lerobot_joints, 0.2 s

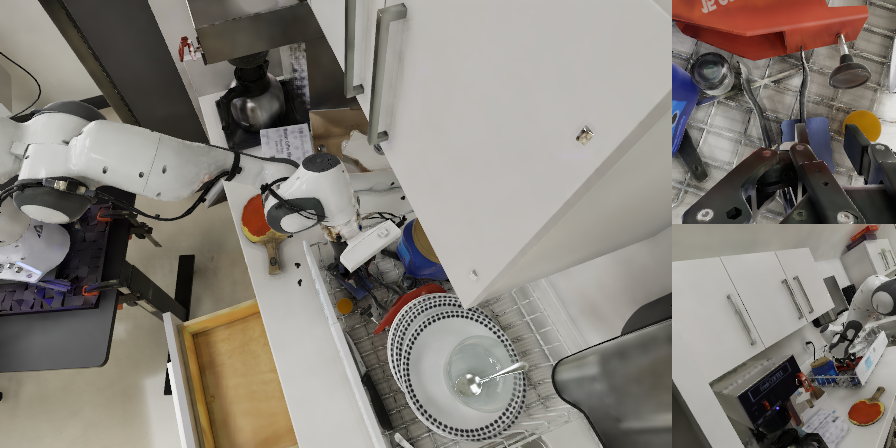R joints -9 57 2 -65 -31 135 -115, 817 -167 100, 22 -36 -91, -82 -57 2, 34. Camera 739 -510 1071, 3 45 -89, 100 -8 -1
{"j1.pos": -9.1, "j2.pos": 57.3, "j3.pos": 2.4, "j4.pos": -64.8, "j5.pos": -31.1, "j6.pos": 134.5, "j7.pos": -114.6, "grip.pos": 38}

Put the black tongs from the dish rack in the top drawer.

{"j1.pos": -10.2, "j2.pos": 67.4, "j3.pos": 2.8, "j4.pos": -52.4, "j5.pos": -30.8, "j6.pos": 135.0, "j7.pos": -118.3, "grip.pos": 38}
